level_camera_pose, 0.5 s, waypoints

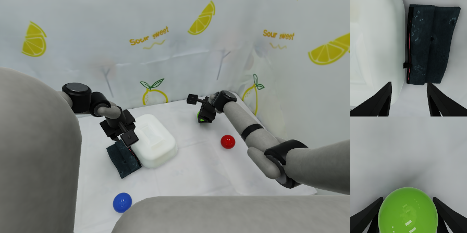R 129 602 581, -27 92 27, 31 -18 93, 59. L -189 514 392, 4 100 5, -79 6 -61, 42. Base. Camera 626, 0 72 69, 100 0 0
R532650395473592527531482593059 L453628348504600505421506439042 B500500500

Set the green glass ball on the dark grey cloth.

R532650395473592527531482593018 L440643337495600497421494439043
